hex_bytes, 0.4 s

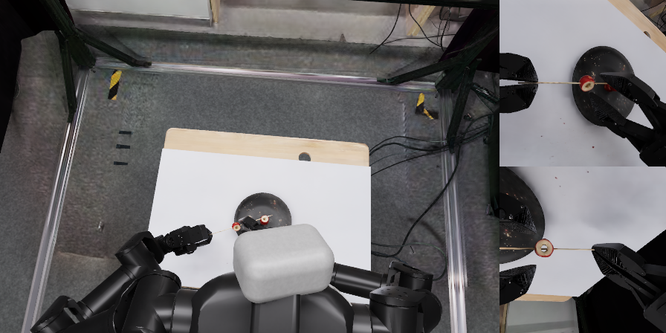R -15 1426 239, -64 61 47, -21 -73 65, 45. L -128 1432 211, 52 81 26, 30 10 -95, 1. Camera 1509, 1 95 30, 100 -1 0

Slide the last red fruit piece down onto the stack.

8617F98787BF8137F592D800800800800800800FFF
